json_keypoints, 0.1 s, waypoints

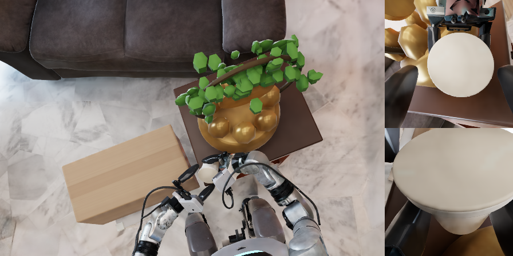R 293 10 827, 27 74 -61, 72 27 64, 45. L 264 35 854, 47 -87 -12, -72 -30 -63, 77. Camera 135 14 1859, 27 1 -96, -29 -95 -9
{"right": {"points": [260.5, -79.2, 900.8, 269.6, 1.1, 806.2, 316.5, 18.4, 847.9]}, "left": {"points": [206.9, 139.3, 868.4, 228.7, 19.9, 823.5, 298.4, 49.2, 884.0]}}

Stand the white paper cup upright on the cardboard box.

{"right": {"points": [260.0, -80.1, 900.7, 270.5, 0.6, 807.4, 314.6, 17.0, 846.6]}, "left": {"points": [209.7, 130.9, 867.4, 230.1, 11.0, 822.3, 300.8, 40.1, 883.6]}}
